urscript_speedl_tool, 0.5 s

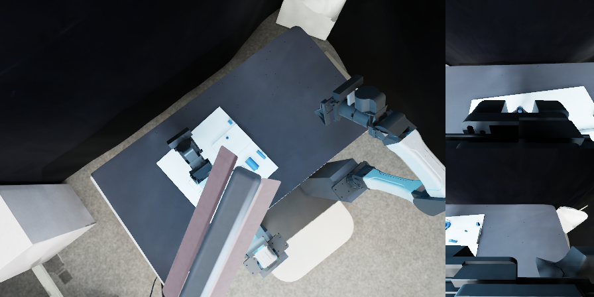R 371 843 266, -44 67 59, 80 0 60, 74. L -149 1010 140, -43 69 58, 81 1 59, 12. Camera 1075, 0 99 13, 100 0 0

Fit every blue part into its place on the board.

speedl(in_tool([0.000, 0.000, 0.000, 0.00, 0.00, 0.00]), a=5) # right
rq_move(0) # right
speedl(in_tool([-0.001, 0.001, 0.001, 0.00, 0.00, 0.00]), a=5) # left
rq_move(255) # left
